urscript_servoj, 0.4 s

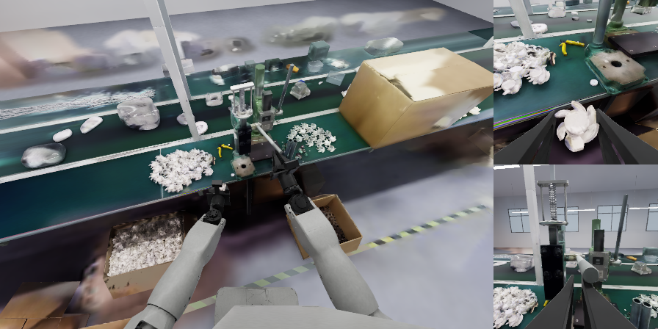R joints 4 -10 21 96 -8 15 -1, 603 -46 327, 91 34 24, 35 -94 -1, 10. L joints -4 17 -22 -80 22 4 -16, 588 190 70, 91 -2 -41, -2 -100 0, 49. Torso joints -135. Base. Camera 161 61 895, 57 0 -83, 0 -100 0
servoj([0.0707, -0.1757, 0.3619, 1.6738, -0.1463, 0.2648, -0.0112]) # right
rq_move(227) # right
servoj([-0.0692, 0.2965, -0.3805, -1.4016, 0.3881, 0.0687, -0.2861]) # left
rq_move(117) # left
set_torso([-0.135])
set_base([0.000, 0.000, 0.0000])

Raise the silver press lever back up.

servoj([0.0426, -0.1746, 0.3610, 1.7323, -0.1522, 0.1570, -0.0140]) # right
servoj([-0.1648, 0.3282, -0.3181, -1.4745, 0.4128, 0.0859, -0.2912]) # left
rq_move(132) # left
